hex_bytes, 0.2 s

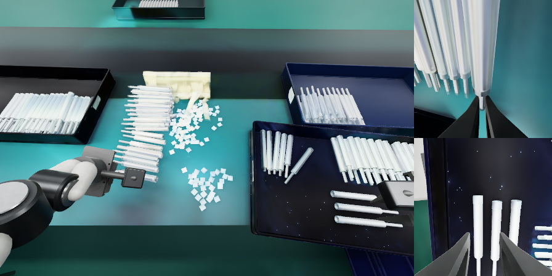R 369 377 56, -24 97 1, 8 1 100, 30. L -254 436 163, -11 93 35, -17 33 -93, 6. Camera 488, 1 85 52, 100 -1 0

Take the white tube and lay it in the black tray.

9E182A75C830A8C7D7A7F91984767D791A88727FFF
